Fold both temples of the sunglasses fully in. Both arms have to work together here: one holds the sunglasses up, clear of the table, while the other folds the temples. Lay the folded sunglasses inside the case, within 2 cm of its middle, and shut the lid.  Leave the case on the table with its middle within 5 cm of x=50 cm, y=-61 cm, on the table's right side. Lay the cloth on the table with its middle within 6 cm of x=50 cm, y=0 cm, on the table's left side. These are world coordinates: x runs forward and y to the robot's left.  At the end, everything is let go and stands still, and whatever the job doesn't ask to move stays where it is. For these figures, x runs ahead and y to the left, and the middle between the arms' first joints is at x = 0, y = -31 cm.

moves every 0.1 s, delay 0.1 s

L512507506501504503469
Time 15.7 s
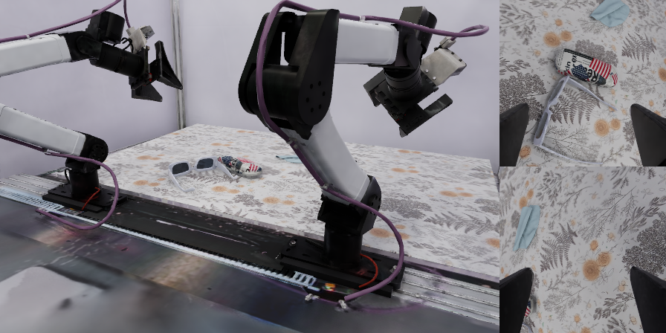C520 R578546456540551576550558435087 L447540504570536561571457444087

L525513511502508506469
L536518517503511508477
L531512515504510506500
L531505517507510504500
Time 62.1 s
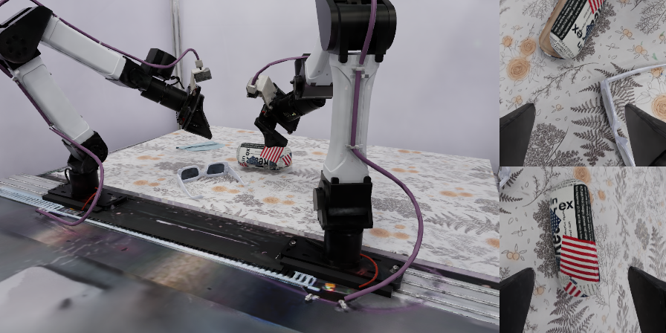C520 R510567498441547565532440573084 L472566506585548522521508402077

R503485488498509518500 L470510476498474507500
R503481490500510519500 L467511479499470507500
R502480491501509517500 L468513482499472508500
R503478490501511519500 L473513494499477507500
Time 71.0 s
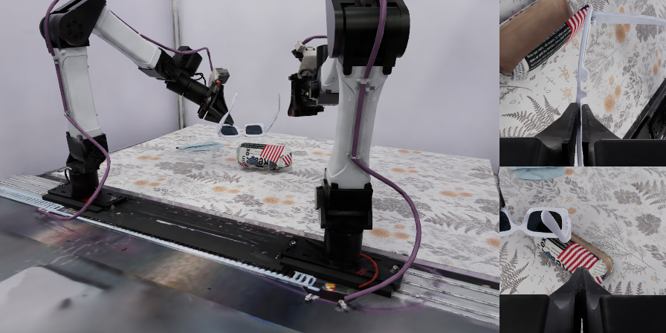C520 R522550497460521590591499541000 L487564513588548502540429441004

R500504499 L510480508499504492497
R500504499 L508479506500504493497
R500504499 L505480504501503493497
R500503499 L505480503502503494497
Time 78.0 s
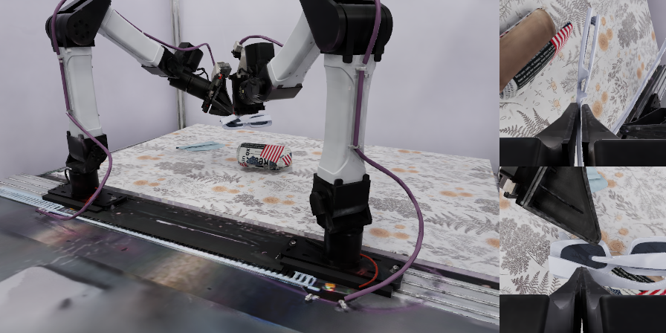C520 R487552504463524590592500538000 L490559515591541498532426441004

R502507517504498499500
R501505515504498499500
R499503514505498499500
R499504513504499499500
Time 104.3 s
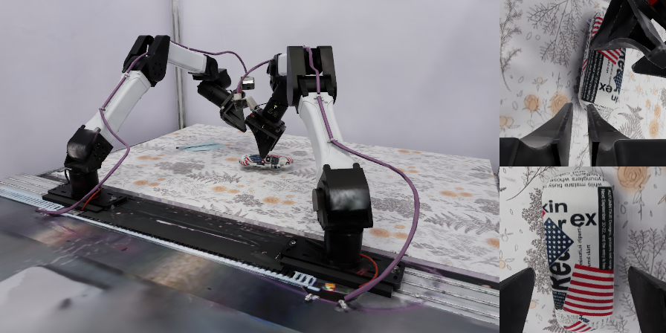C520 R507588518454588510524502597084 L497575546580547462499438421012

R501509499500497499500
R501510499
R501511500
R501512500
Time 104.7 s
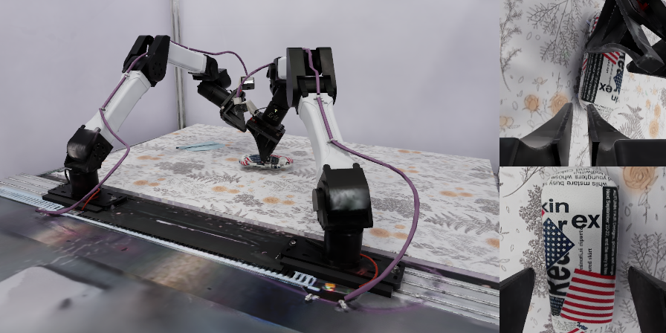C520 R507591518454588509521501598084 L497575546580547462499438421012

R501511501
R501511501
R501507501
R501504501
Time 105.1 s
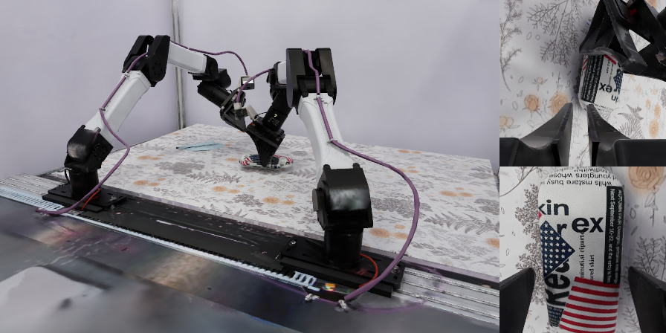C520 R507594517454588508521502598084 L497575546580547462499438421012

hold
hold
hold
hold
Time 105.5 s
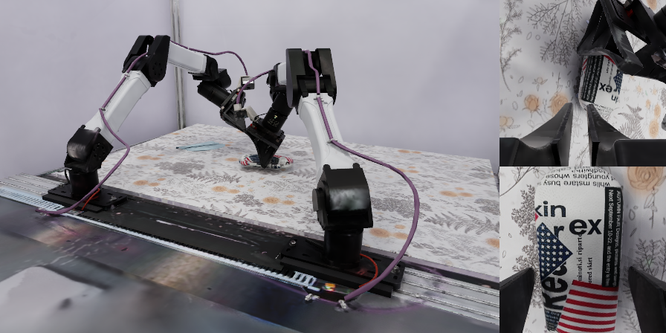C520 R507595518454588509521501598084 L497575546580547462499438421012

R501500499500500500460
R501500499500500500460
R501500499500500500460
R501499500500500500460
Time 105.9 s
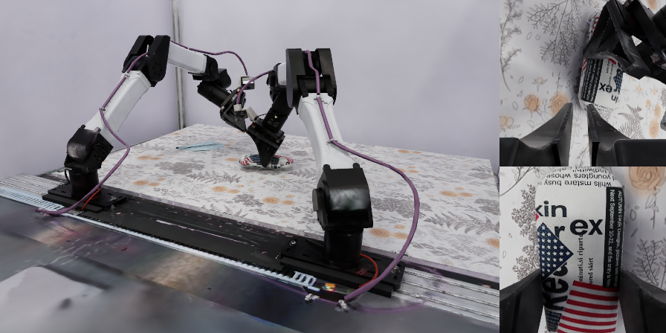C520 R507595518454588508520501598061 L497575546580547462499439421012

R501499500500500500460
R501499500500500500460
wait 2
R502487499
R503475499
R517472497500505500490
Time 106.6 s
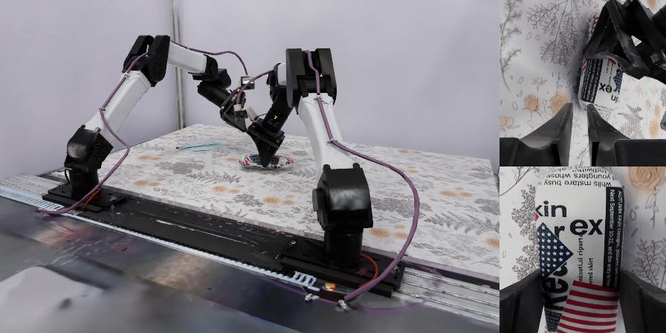C520 R507595517454588508520502598062 L497575546580547462498438421012

R531470497501509500490
R531480496500509500490
R538478495502511500490
R538473499505512500490
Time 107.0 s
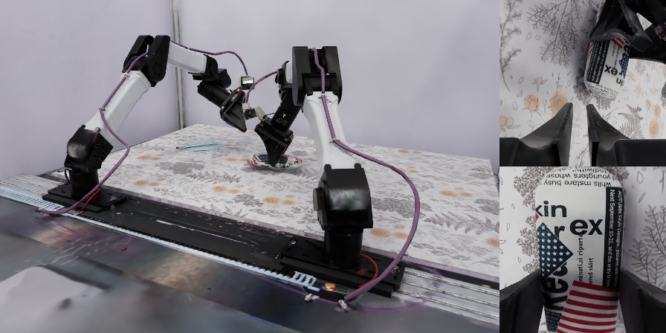C520 R515594515454589506526506597062 L497575546580547462498438421012

R539473497506512500490
R543472500507514500490
R546475502508515499490
R546477502507515499490
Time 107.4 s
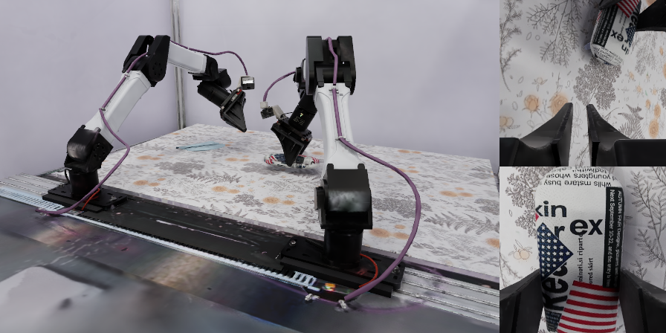C520 R525593512455589510534507594062 L497575546580547462498438421012

R546479501506515499490
R546479502506515499490
R545479500506514499490
R546479499505515498490
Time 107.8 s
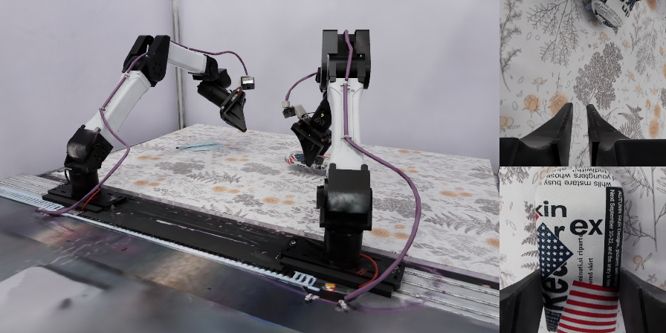C520 R542593510457589517548506588062 L497575546580547462498438421012

R546478499505515498490
R546478499505514498490
R546479498505514498490
R547480497505515498490
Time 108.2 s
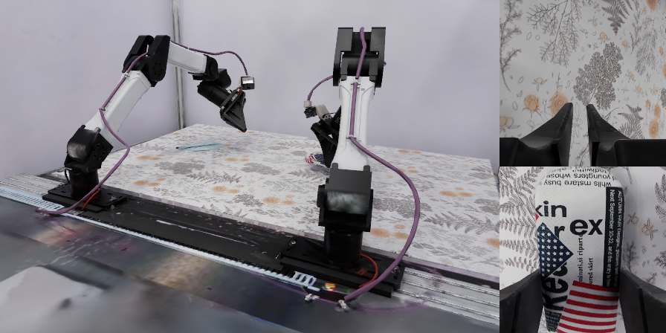C520 R554592509459589522558506581062 L497575546580547462498438421012

R547480497504515498490
R547480497504515497490
R548479498504515497490
R548479499504515497490
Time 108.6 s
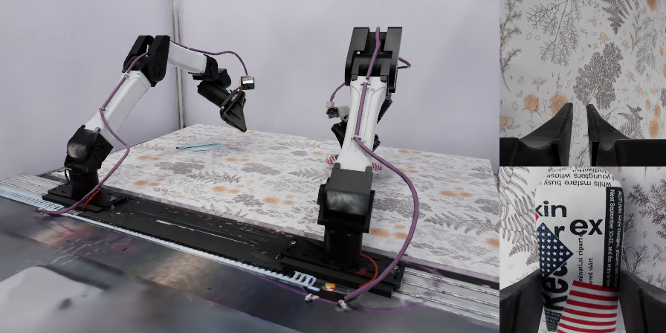C520 R569593506463589528569506572062 L497575546580547462498438421012

R548480501505514497490
R545481503505513497490
R538486503503512497490
R528490503502509498490
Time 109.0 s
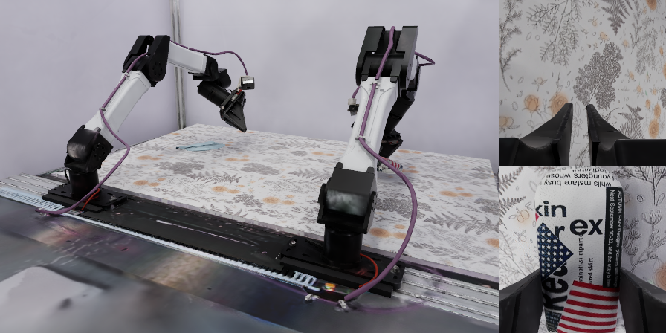C520 R582591504467588534577504564062 L497575546580547462498438421012

R519499504501507498490
R513506504500505499490
R511509504500505499490
R510507505500505499490
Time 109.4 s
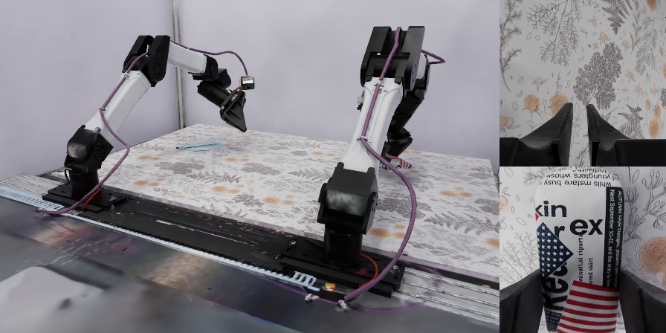C520 R588590504470588537580502560062 L497575546580547462498438421012

R509507504501504499490
R508509503500504499490
R506512503500503499490
R505513503500503500490
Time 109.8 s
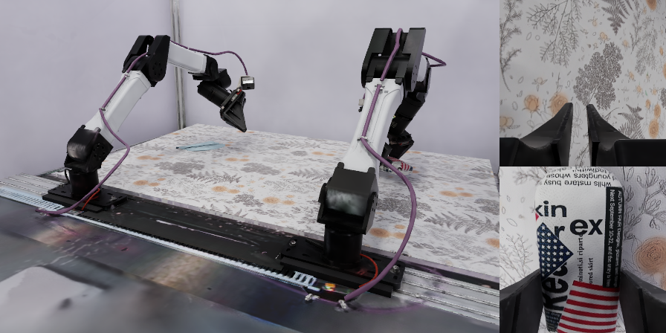C520 R589591504471588538581501559062 L497575546580547462498438421012

R505514503500503500490
R505511503500503500490
R505508503500503500490
R505505503500503499490
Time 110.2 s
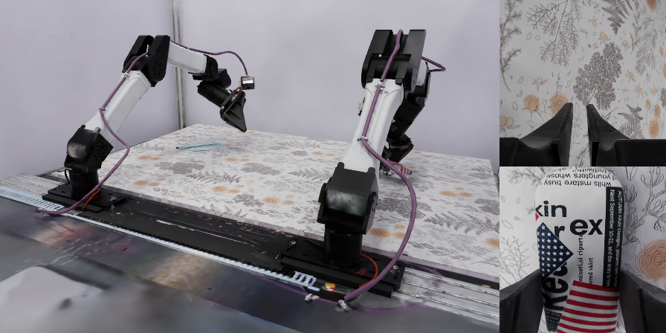C520 R589594504471588538581501559062 L497575546580547462498439421012

R505503503500503499490
R504503502499503500490
R504503502499503500490
R504503502
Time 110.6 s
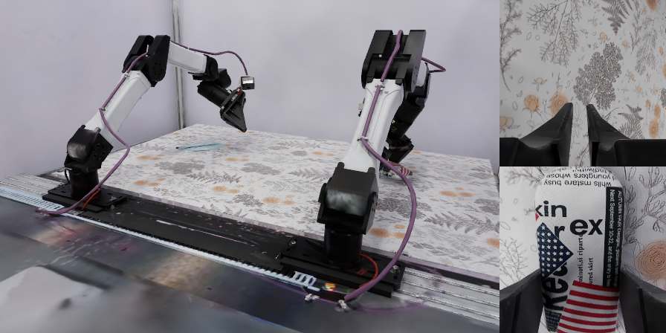C520 R589595504471588538581501558062 L497575546580547462498439421012

R504500502
R504498503
R504498503
R504498503
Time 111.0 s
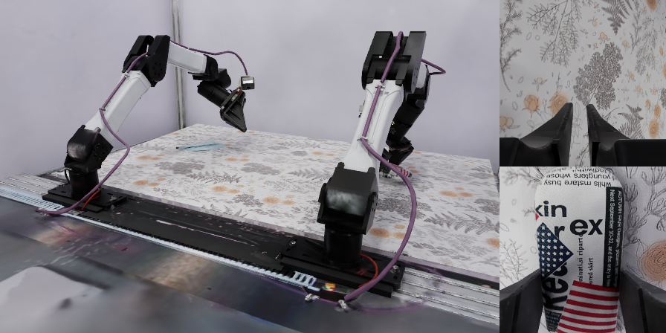C520 R589595504471588537582503557062 L497575546580547462498439421012

R503498502
R502498501
R501498501
R501498501
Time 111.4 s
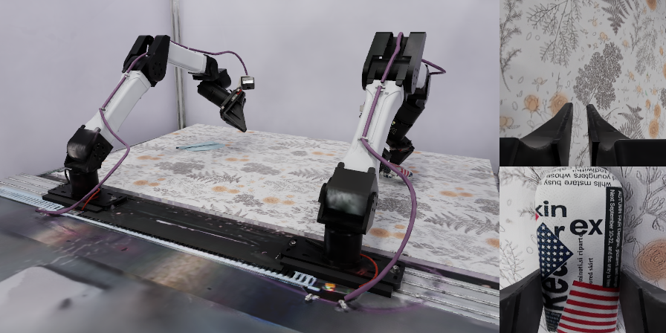C520 R590596505472588537583502556062 L497575546580547462498439421012

R501498501
R501498501
R500498501
R498498501
R498499501
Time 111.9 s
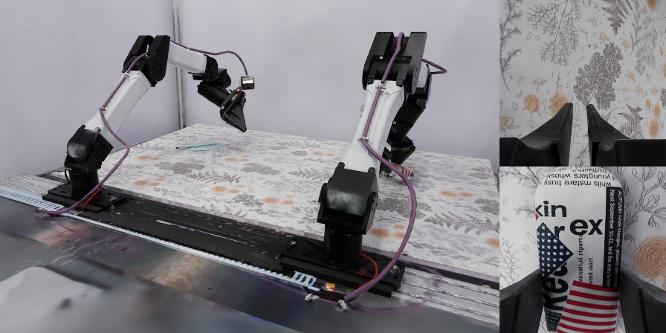C520 R591595505473589538583502556062 L497575546580547462498439421012

R498499501
R498499500
R498499500
R498500500
R498500500
R498500500500499500523
R498500500500499500523
R498500500500500500522
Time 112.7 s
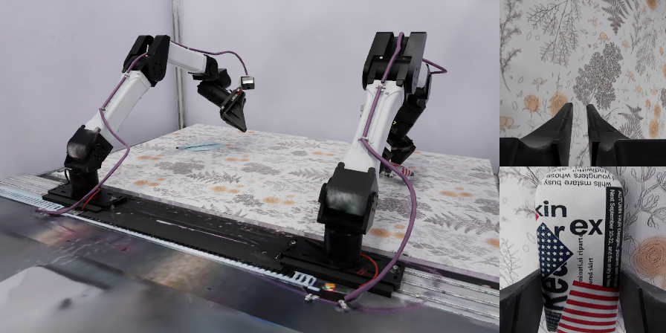C520 R591595505473588538583501556071 L497575546580547462498439421012

R498500500
R498500500
R498500500
R498500499
R498500499
hold
R500486496
R502472493
R504456490
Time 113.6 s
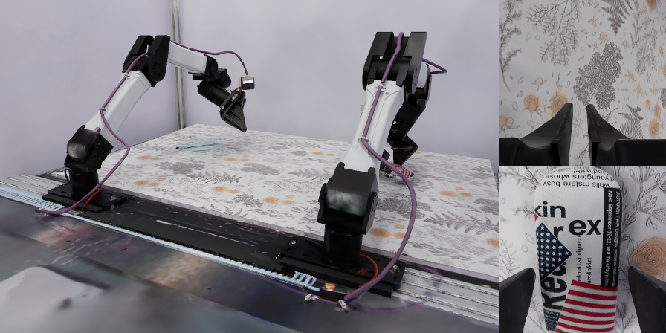C520 R591595505473588538583501556083 L497575546580547462498439421012

R506441489
R508430487
R508427481
R505444481
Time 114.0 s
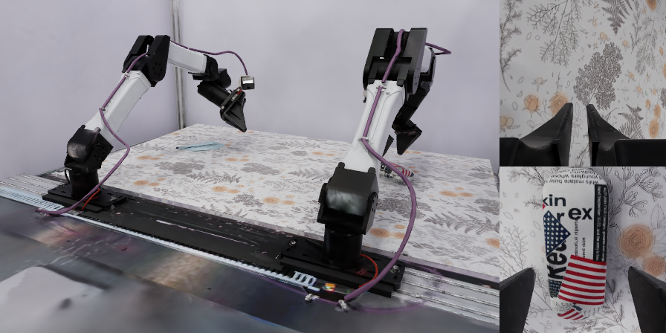C520 R593582505474588539583499556083 L497575546580547462498439421012

R500468481498500502500
R495493482495499504500
R494501485495499504500
R496500489497499503500
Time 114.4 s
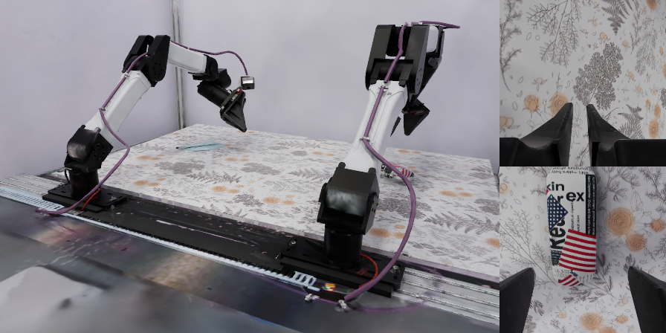C520 R594571503475588540583498556083 L497575546580547462498439421012

R498499492498500503500
R499499494
R500499495
R501498498
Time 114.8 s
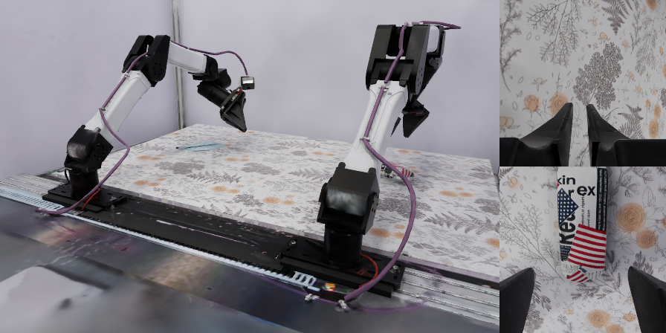C520 R593571501473589538583502556083 L497575546580547462498439421012

hold
R500498501
R500498502
R500498502
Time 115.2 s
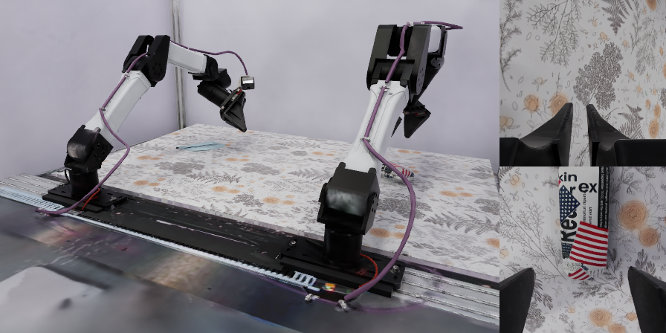C520 R593571500472588538583502556083 L497575546580547462498439421012

R500498502
R501498502
R501498502
R501498502
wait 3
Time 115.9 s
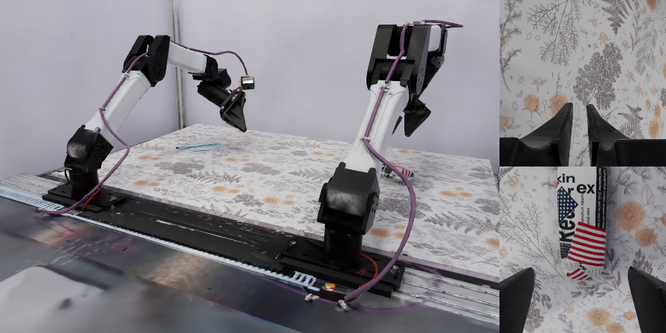C520 R594570501473588538583501556083 L497575546580547462498439421012

hold
hold
hold
R499502500
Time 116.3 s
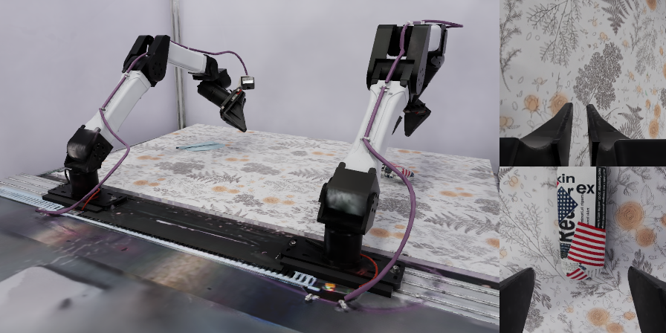C520 R594570501473588539583501556083 L497575546580547462498439421012

R499502500
R499502500
R499502500
R499502500
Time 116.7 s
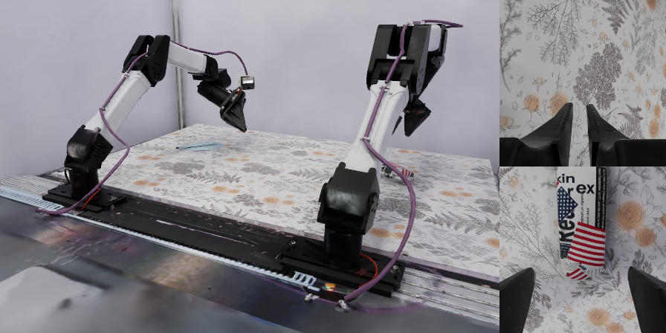C520 R594570501473588539583501556083 L497575546580547462498439421012

hold
hold
R500502500
hold
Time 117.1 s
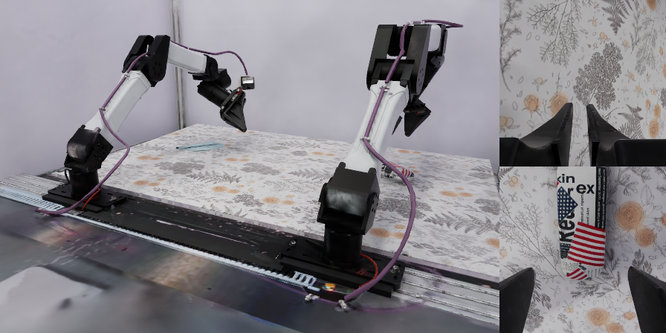C520 R594570501473588539583501556083 L497575546580547462498439421012

done
